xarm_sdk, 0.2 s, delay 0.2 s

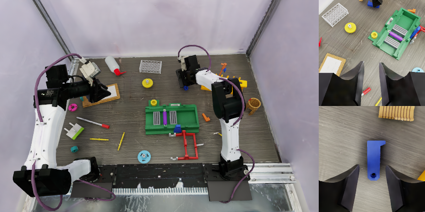R 503 -153 37, 58 21 -79, 34 -94 0, 48. L 281 205 302, 52 -74 -43, -82 -57 1, 27. Camera -171 -29 950, 50 2 -87, -1 -100 -3
right.set_servo_cartesian([502.9, -152.8, 37.0, -179.8, -37.8, 19.5])
right.set_gripper_position(465)
left.set_servo_cartesian([281.0, 204.5, 302.5, 179.3, -64.6, -54.4])
left.set_gripper_position(260)

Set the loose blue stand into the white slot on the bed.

right.set_servo_cartesian([519.5, -148.7, 31.1, -179.8, -39.5, 19.4])
right.set_gripper_position(463)
left.set_servo_cartesian([281.1, 204.5, 302.6, 179.4, -64.7, -54.5])
left.set_gripper_position(248)
